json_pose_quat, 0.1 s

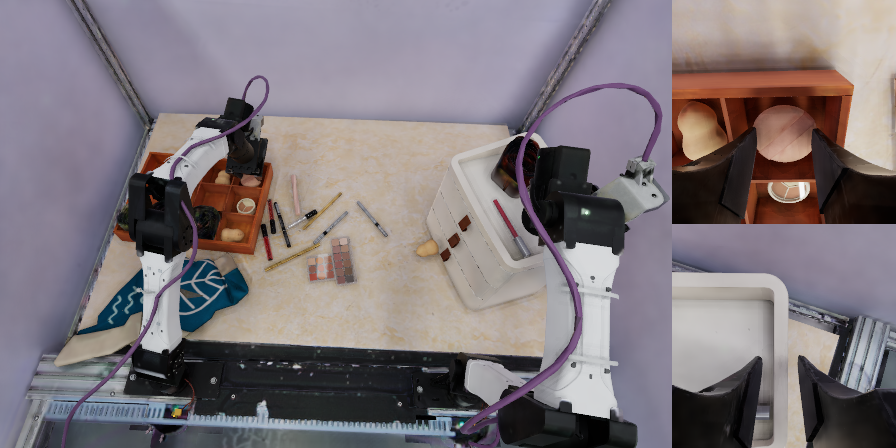R 214 -443 309, 25 -78 -58, -95 -31 1, 32. L 523 213 45, 41 -4 -91, -10 -100 0, 46. Camera -107 -40 894, 50 1 -87, 4 -100 1
{"right": {"position": [0.214, -0.443, 0.309], "rotation": [0.272, 0.720, -0.519, 0.372], "gripper": 0.032}, "left": {"position": [0.523, 0.213, 0.045], "rotation": [0.012, 0.976, -0.048, 0.213], "gripper": 0.046}}

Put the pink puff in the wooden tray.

{"left": {"position": [0.524, 0.213, 0.046], "rotation": [0.011, 0.975, -0.044, 0.217], "gripper": 0.000}}
